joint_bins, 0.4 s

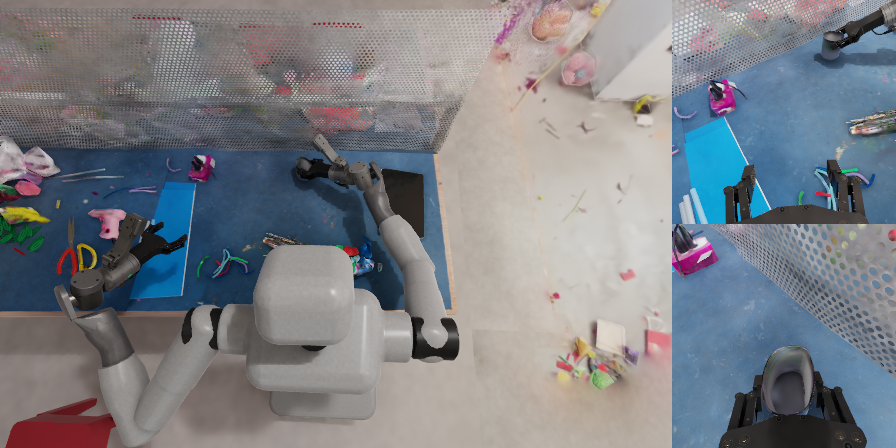R joints 43 5 -41 -54 20 30 34, 584 96 60, 39 76 -52, 84 -53 -15, 47. L joints 54 32 -79 -128 -35 45 -68, 261 426 245, 75 -34 -57, -41 -91 -1, 72. Camera -47 -30 1192, 35 0 -94, 4 -100 1

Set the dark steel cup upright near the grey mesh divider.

130 130 118 135 138 120 124 143 128 128 128 128 128 128 128 255
